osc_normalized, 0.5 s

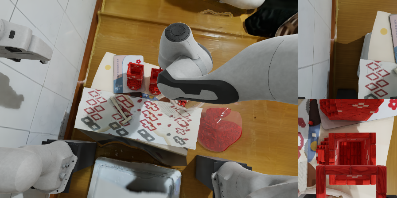R 416 -56 135, 1 0 -100, 100 -3 1, 61. L 331 408 313, 2 -1 -100, 3 -100 1, 78. Camera 114 -10 806, 25 3 -97, 11 -99 0

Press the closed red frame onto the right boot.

[-0.009, 0.005, 0.004, 0.004, -0.001, 0.002, -0.31, 0.000, 0.000, 0.000, 0.000, 0.000, 0.000, -1.00]
